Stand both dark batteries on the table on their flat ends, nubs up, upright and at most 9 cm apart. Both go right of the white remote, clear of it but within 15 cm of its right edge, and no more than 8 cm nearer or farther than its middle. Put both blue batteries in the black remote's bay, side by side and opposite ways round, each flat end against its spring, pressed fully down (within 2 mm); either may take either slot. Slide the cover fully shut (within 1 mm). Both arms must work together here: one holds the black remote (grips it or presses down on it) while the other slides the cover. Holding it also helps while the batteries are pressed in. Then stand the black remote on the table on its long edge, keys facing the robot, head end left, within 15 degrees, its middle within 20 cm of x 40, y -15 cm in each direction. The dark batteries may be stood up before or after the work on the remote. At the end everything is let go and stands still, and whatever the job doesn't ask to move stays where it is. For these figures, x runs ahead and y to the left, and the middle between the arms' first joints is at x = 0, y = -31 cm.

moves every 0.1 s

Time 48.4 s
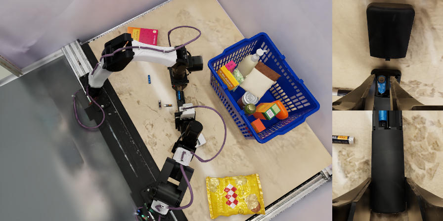C576 R517794319488547587599499514038 L510792349499600495598502518016

L500492499470503495500
L500494494468505494500
L501493491475505495500
L502492490483505495500
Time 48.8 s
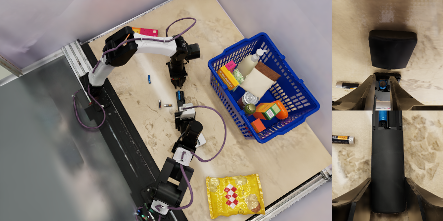C576 R517794319488547587599499514038 L509793352501596473598504518016

L503490489489504496500
L503489490493504496500
L503490492494503496500
L503491493495503497500
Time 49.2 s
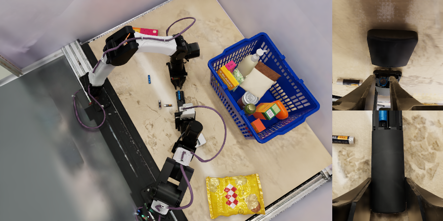C576 R517794319488547587599499514038 L509793351502595469599503516016

L502491494496502497500
L502493497497501498500
L502494499
L501495500
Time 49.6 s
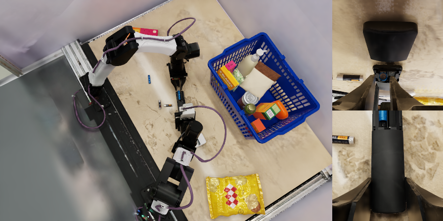C576 R517794319488547587599499514038 L510792349503594465599502514016

L501496500
L501496501
L501497501
L501497501
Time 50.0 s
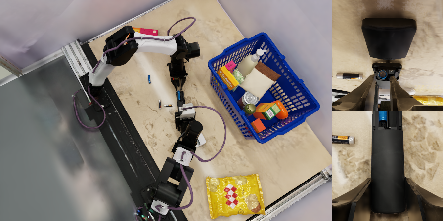C576 R517794319488547587599499514038 L510791349503594465599502514016

hold
hold
L500499501501500500490
L500499501501500500490
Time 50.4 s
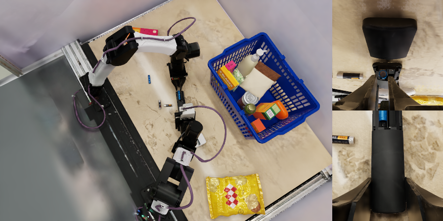C576 R517794319488547587599499514038 L510791349503594465599502514008

L501499501501500500494
hold
hold
hold
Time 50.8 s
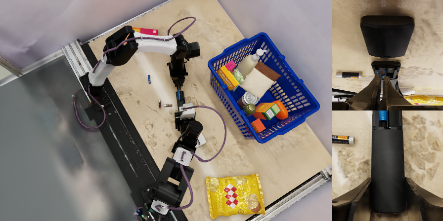C576 R517794319488547587599499514038 L510791349504594465599501514003

L499504501
L498508501501500501500
L498511500501499502500
L497515499
L497515495
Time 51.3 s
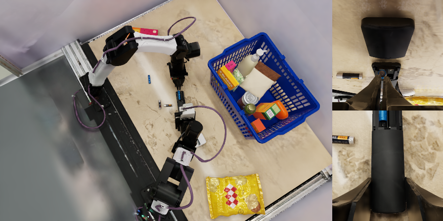C576 R517794319488547587599500514038 L510791349503594466599501514003

L497515492499500503500
L497515489498500503500
L497514487498500503500
L497514485497500503500
